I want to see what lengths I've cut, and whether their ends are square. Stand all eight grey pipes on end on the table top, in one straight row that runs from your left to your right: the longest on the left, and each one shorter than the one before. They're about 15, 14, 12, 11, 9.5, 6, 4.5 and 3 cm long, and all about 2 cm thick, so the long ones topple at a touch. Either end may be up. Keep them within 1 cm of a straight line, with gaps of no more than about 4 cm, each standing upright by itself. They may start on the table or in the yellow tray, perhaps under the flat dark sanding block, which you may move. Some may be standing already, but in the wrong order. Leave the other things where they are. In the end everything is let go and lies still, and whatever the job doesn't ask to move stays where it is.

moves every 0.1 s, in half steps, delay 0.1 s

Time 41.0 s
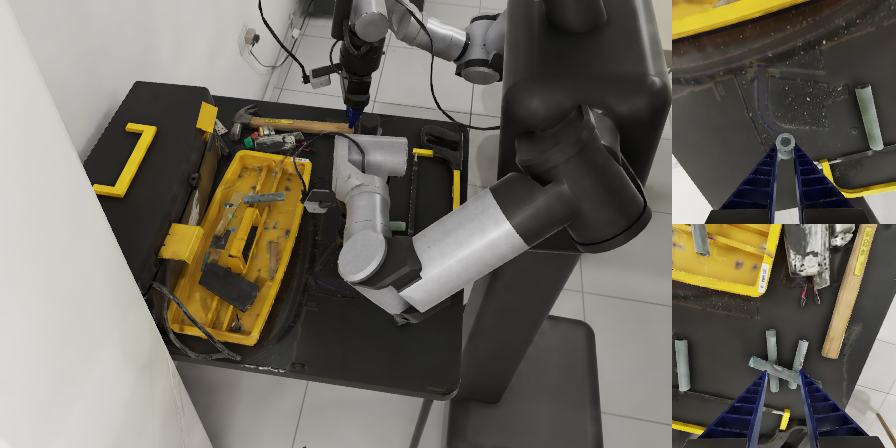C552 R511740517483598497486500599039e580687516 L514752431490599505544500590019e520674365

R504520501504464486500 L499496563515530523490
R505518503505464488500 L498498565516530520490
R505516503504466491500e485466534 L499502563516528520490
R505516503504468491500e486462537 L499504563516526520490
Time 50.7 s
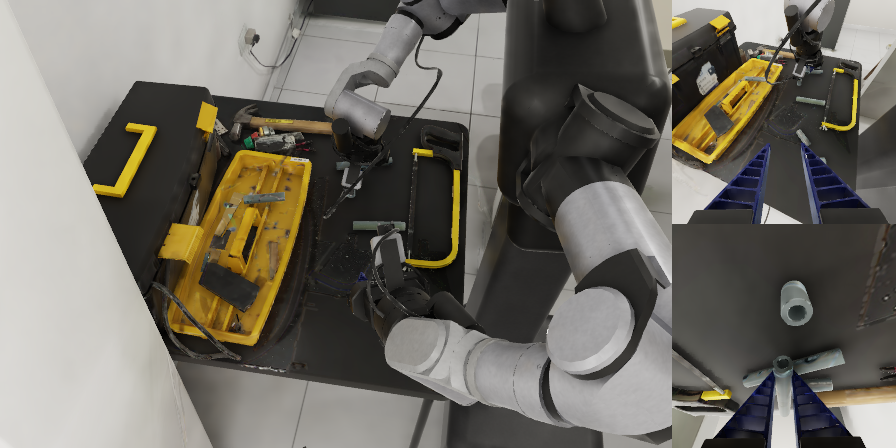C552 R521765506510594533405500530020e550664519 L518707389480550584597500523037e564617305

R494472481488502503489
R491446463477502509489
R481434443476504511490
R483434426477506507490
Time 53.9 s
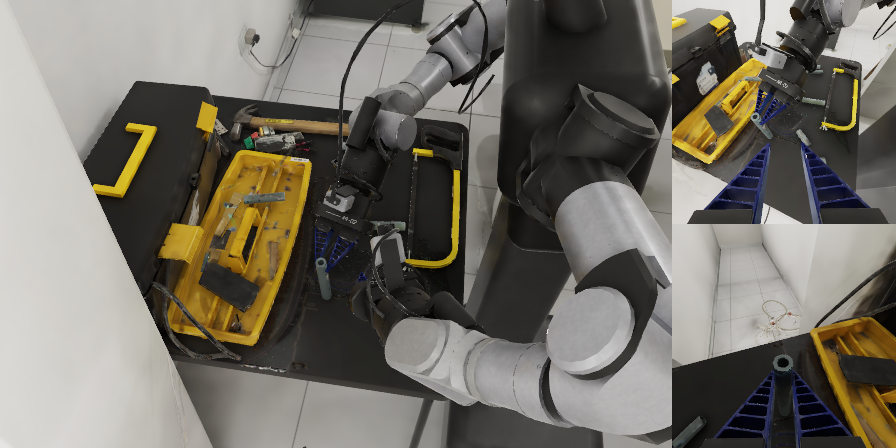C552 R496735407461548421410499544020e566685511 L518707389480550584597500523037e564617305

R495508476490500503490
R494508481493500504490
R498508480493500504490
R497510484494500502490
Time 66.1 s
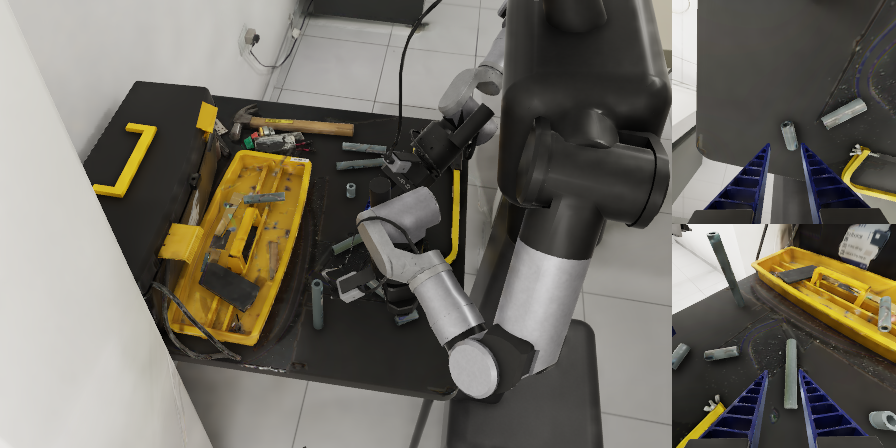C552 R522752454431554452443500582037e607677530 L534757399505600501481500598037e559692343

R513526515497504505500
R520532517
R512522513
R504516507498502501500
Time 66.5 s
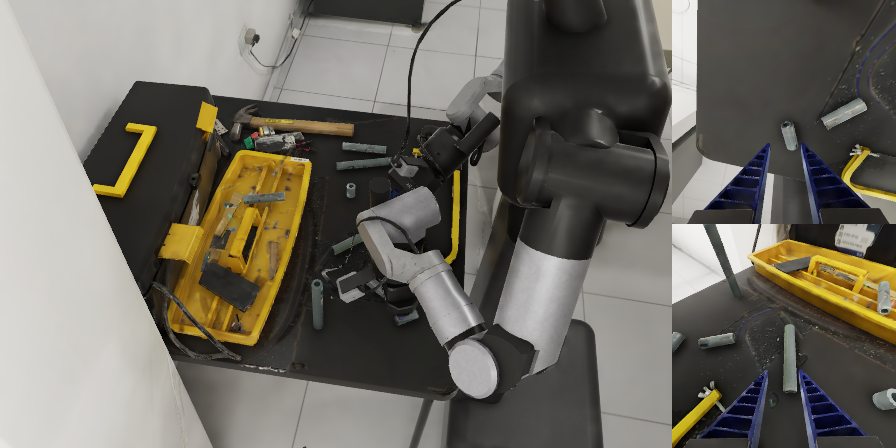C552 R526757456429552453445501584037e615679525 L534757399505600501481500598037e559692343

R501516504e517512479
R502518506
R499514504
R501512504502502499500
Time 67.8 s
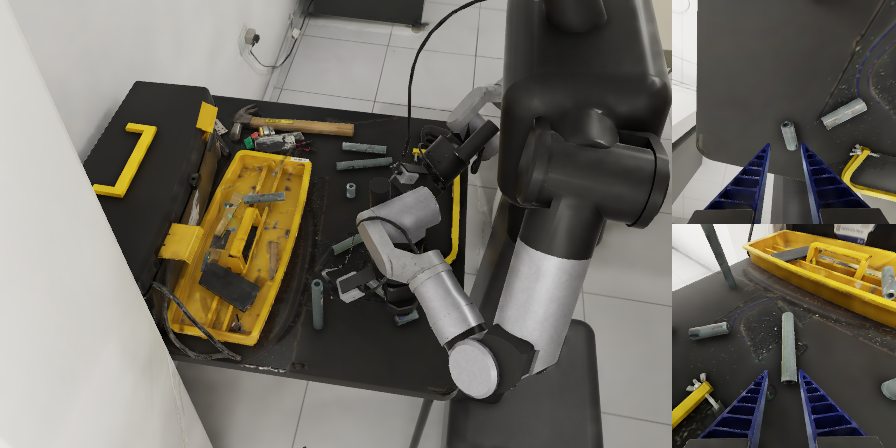C552 R526763457428552454447501585037e618682520 L534757400506600502479499598037e559692343

R474526497 L518514505506476477500e488494493
R484526501 L518522505505478476500e480488487
R489520499 L506522498504486478500
R492516500 L499518498507492479500
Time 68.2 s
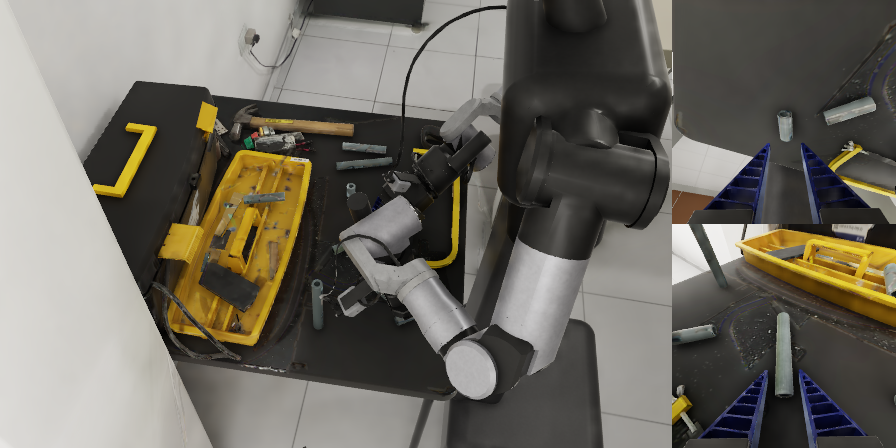C552 R521768456426550455448500585037e617687514 L538760401522597509464500593037e557691342

R496508501501500502471 L496512499506494486500e474486489
R499502502501500502471 L498508499504496491500e472482483
R501500502500500500484 L498506494
R501500502502500499490 L501504498
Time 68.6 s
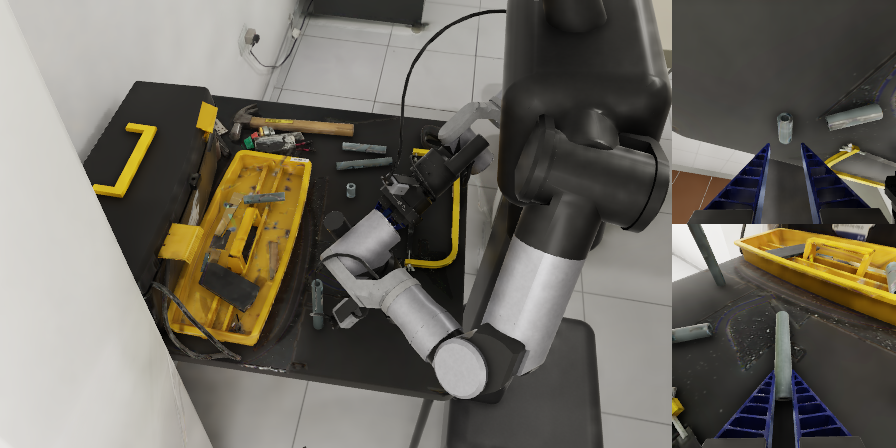C552 R521769456426549455448500585019e616687513 L538762402531594514461500592037e553689341

R497486505508504485490
R494470508515508473490 Le483484484
R484448509518510474490 Le478480481
R478436504514514475490 L498502494
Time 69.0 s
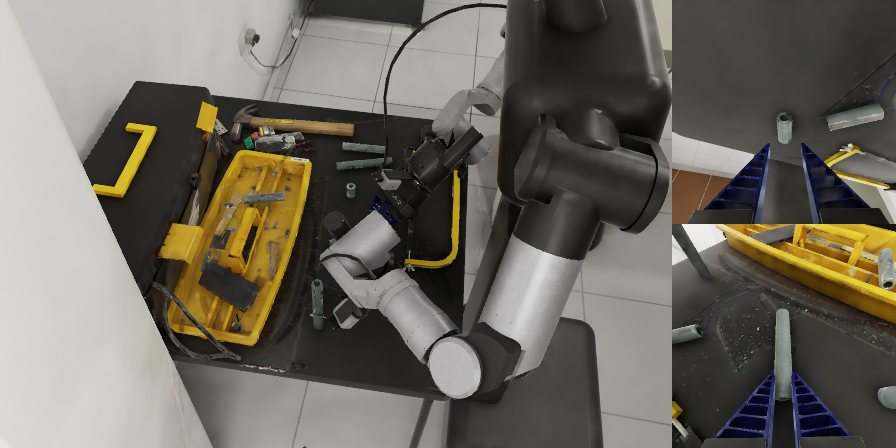C552 R520766459431563464454500589019e605683523 L538762402532594514461500592037e551688340

R474436503510520478490
R473438501509524481490
R478446496507526479490
R479450492505528482490 Le482484487
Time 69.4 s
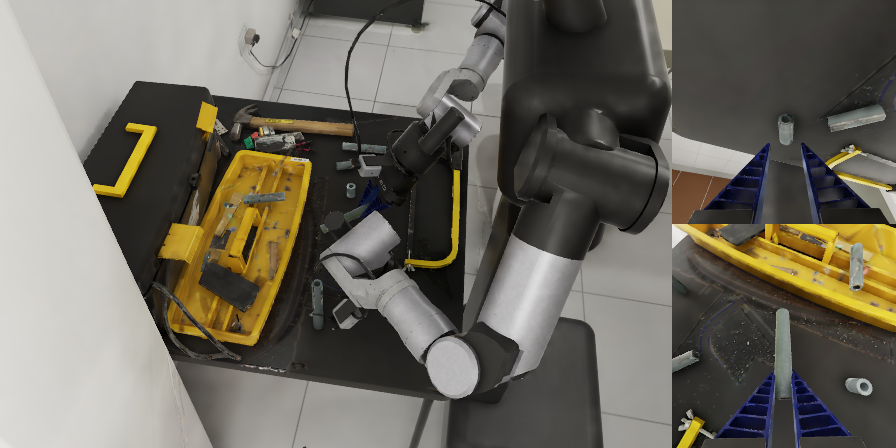C552 R516755461440577481469500595019e591682526 L538762401532594513461500592037e550687339

R482458489503528482490e456532450 Le482484487
R486464487503528480490e454530442
R488466487502528479490
R489468484500528479490
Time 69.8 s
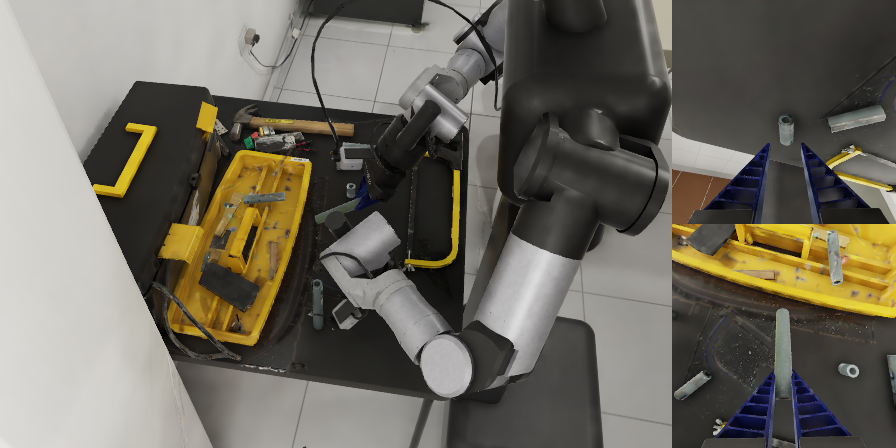C552 R513747459450587495490500600019e580687515 L538762401531594513461500592037e548686338

R489472484500530479490
R491474484500530479490
R491476484498528480490 Le488488493
R493478483496528478490e438482464 Le487488491
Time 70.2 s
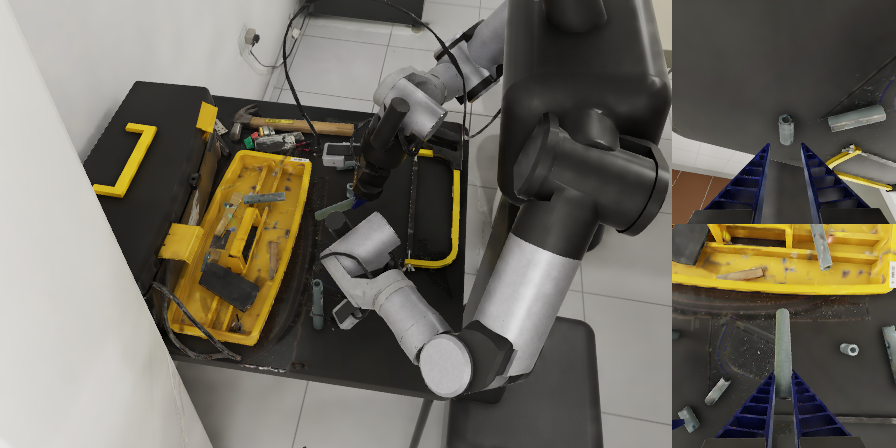C552 R512742455465594504512500599019e568689503 L538762401532594513461500592037e547685338

R494480481496530478490e417454493
R489480482496528480490
R488482487496526480490
R492484479494528479490e448460486
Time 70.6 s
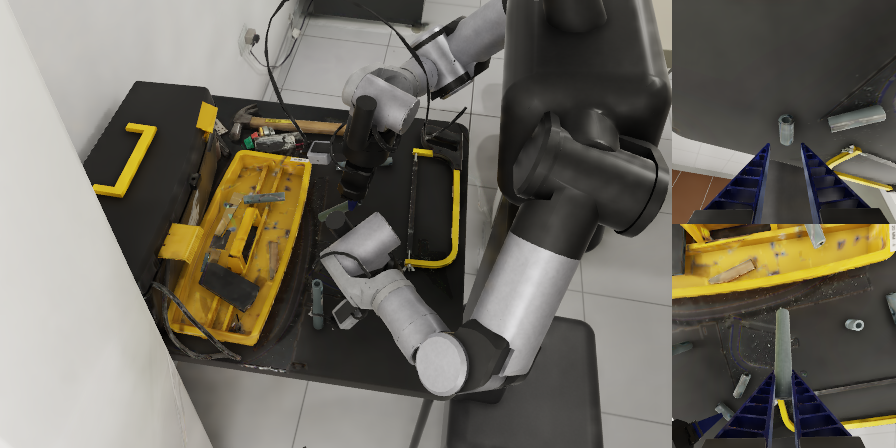C552 R511738450482598505533501594019e555683498 L538762401532594513461500592037e546684337

R491484477492528479490e456466486
R491488476490528480490
R488490474488528481490
R490492472488528481490
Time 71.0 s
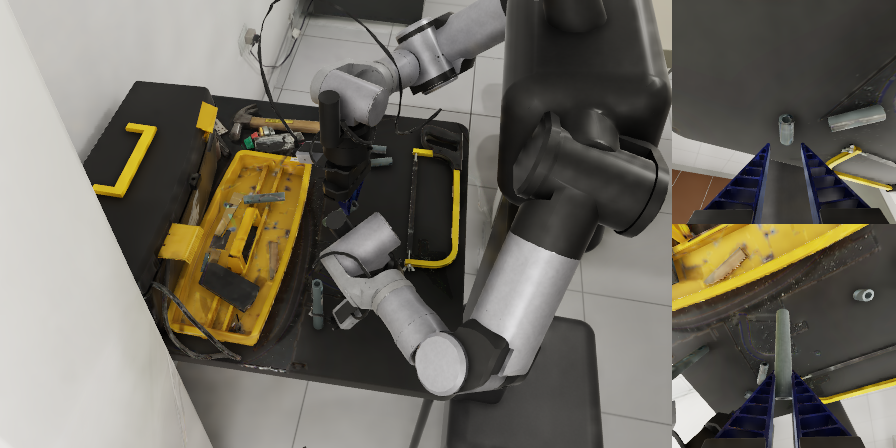C552 R510736445499600500552501585019e547677495 L538762401532594513461500592037e546684337

R489498470488530481490e474474491
R489500468486528479490e475470499
R482506474487528483490
R484510465483528484490
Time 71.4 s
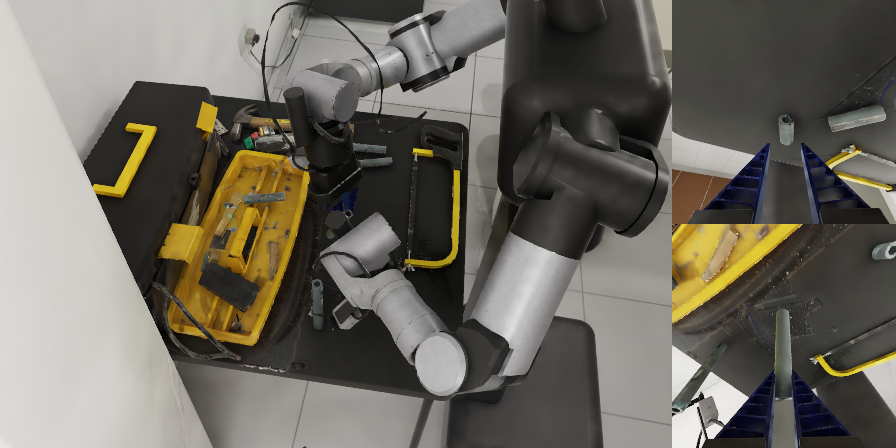C552 R508735438512599488569500572019e543673491 L538762401532594513461500592037e546684337

R484516459480526483490 Le493492496
R482522459480528483490e487484489 Le493492496
R484526465483524486490e487484498
R483528484489520491490
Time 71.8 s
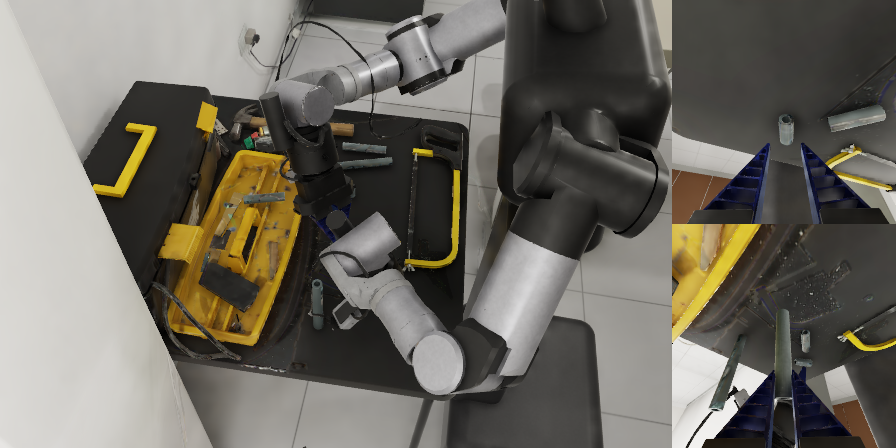C552 R504739428520593470582501557019e541672488 L538762401532594513461500592037e545683337

R491524484489516491490
R497514488492510494490
R498512492493508496490
R496514493493508496490e497496503
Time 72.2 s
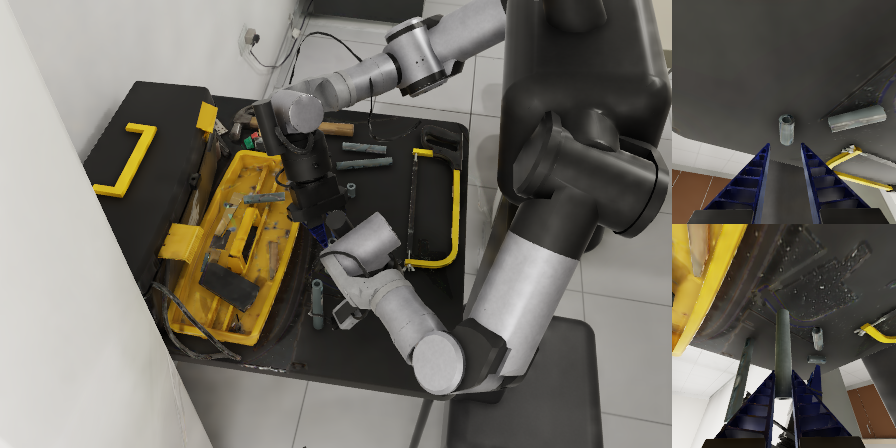C552 R502743425521590461588501548019e541672486 L538762401532594513461500592037e545683337

R498514494494508495490e495494506
R497514503497506497490
R498512501495504497490
R499510498495506497490
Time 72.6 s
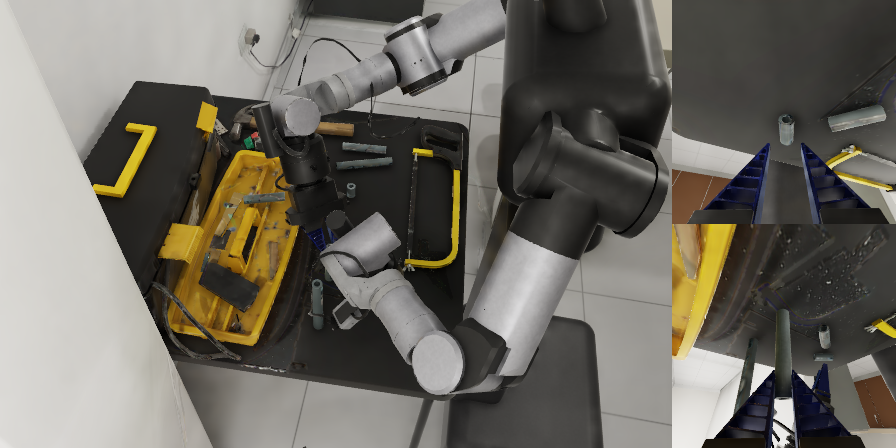C552 R501746424521587456590500544019e541672487 L538762401532594513461500592037e545683337

R499508496495506497490
R499508496495506497490
R501504496
Re495494506
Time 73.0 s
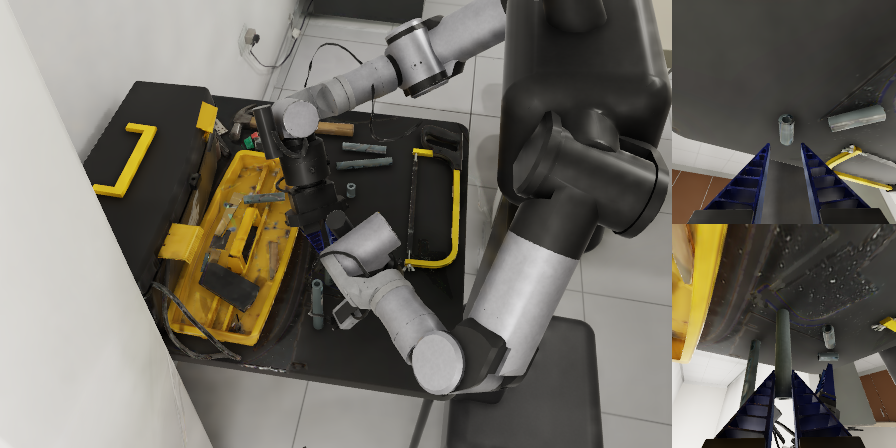C552 R501748424520586453592500540019e541672486 L538762401532594513461500592037e545683337

Re495492504
R498502507
hold
hold
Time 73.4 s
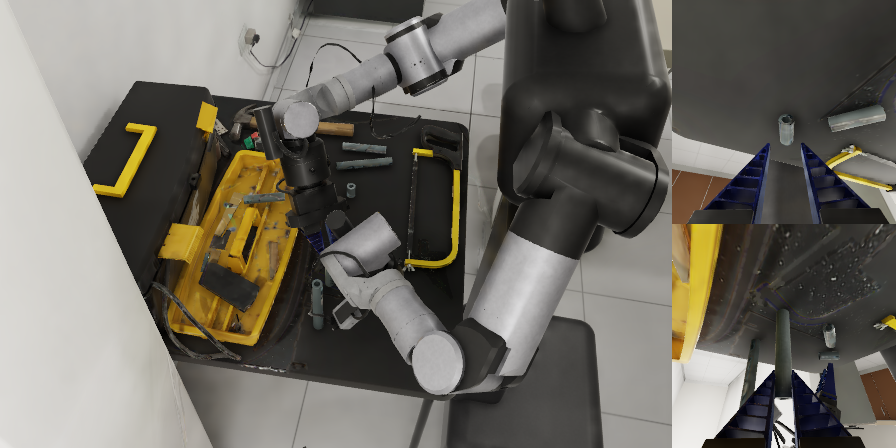C552 R501748423520585452592500539019e541672487 L538762401532594513461500592037e545683337

hold
hold
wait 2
R500500500500500500520 L501514502
R501500502500500500520 L501530504
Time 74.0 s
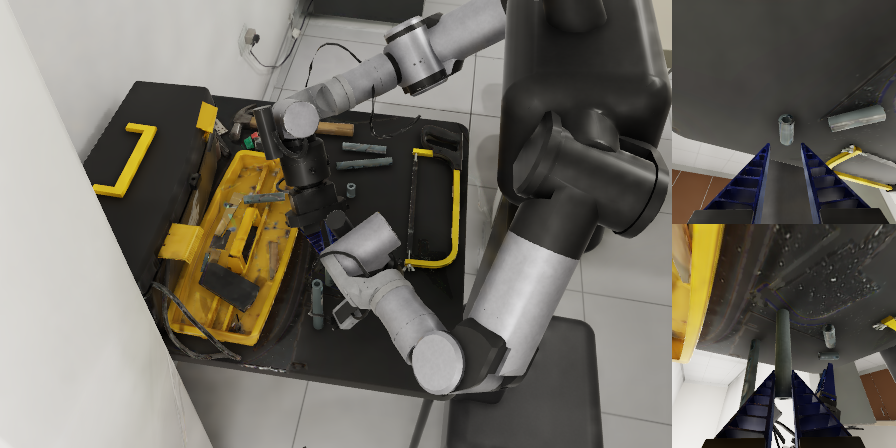C552 R501748423520585452592500540022e541671487 L538763401532594513461500592037e545683337

R498486523509492504513 L506532505
R496472545517484508500 L507530502
R498478557520478513500 L507524502
R504492563522474512500 L505518503
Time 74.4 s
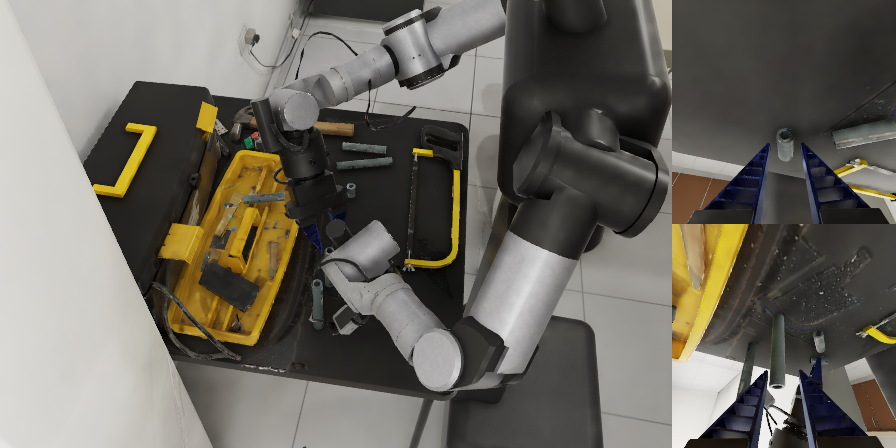C552 R501745430521590461588500547037e540670490 L538769402531594513461500592037e546685339

R508502564520474513500 L502508501500500500470
R508504564519474515500 L502504501500500500470
R515508566519472515500 L502500501500500500484
R516508564519472515500 L502500501502500499490
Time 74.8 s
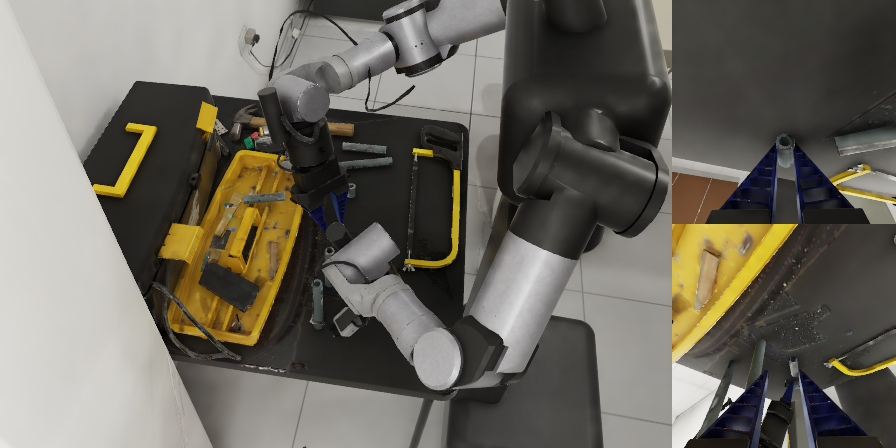C552 R502745444517596479577500563037e540668497 L538770402531594513461500592018e546685339

R516510564517474516500 L501488504496508514490
R518510561518476518500 L499474502489514528490
R520508561516478520500 L504466513492522529490
R521506558516478520500 L502466520493526527490
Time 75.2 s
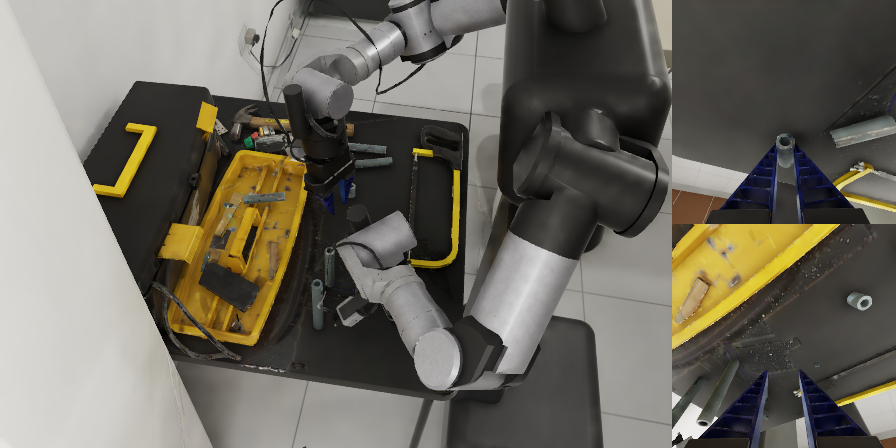C552 R505746458506600495564500577037e544667507 L538767402519598506467500594019e546685339

R522506560514478521500 L497466532495528524490
R521504558514480521500 L493466540498530523490
R523504560515482523500 L486470544500530521490
R524504555513480523500 L482472547498532521490
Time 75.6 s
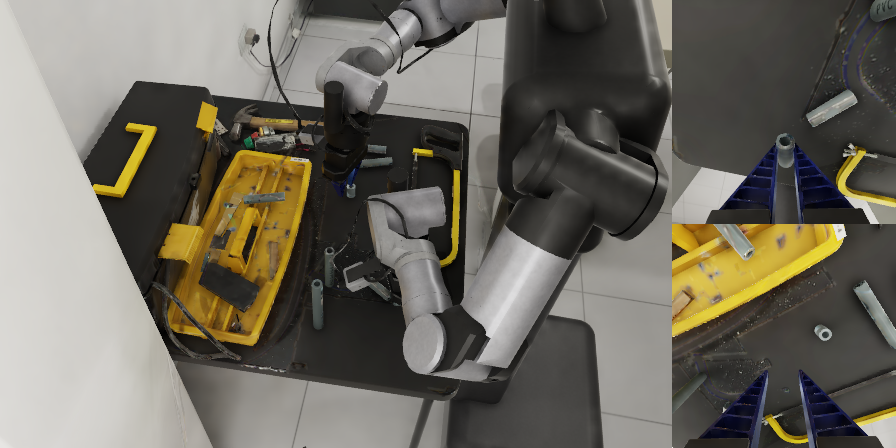C552 R509747472490599507552499585037e551666519 L536761408501600500486500599019e542686344

R527506557511482524500 L476476553500532521490
R524504555512484526500 L474478555502532520490e453486545
R527504557512484526500 L467482553502532520490e450480544
R528506554509484524500 L464484554502534522490
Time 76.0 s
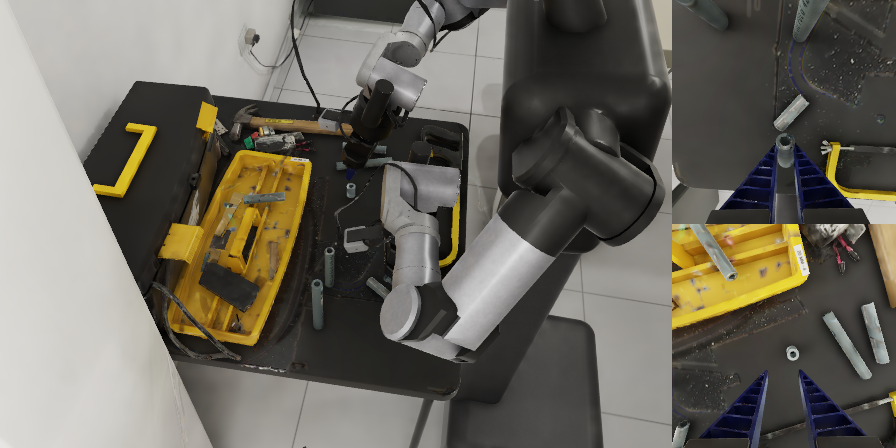C552 R512748485469594515541499591037e562664530 L531756418486599502509500600019e535685353

R529508556509486524500 L464486556504532522490
R531508556507486525500e584492540 L465488558506530519490
R531512556507486525500e589490535 L462490557506530521490
R529512558508488527500 L465492558509530523490
